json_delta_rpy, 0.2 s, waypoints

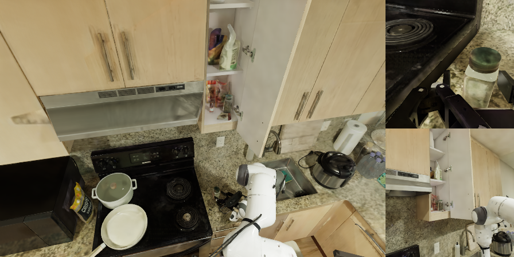R 560 -77 106, 85 45 -29, 46 -89 -3, 62. Camera -218 289 1463, 74 -16 -65, -21 -98 0

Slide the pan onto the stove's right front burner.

{"arm": {"position": {"x": -42.4, "y": 40.0, "z": 70.0}, "rotation": {"roll": -8.9, "pitch": 11.6, "yaw": 12.1}, "grip": 0.70}}
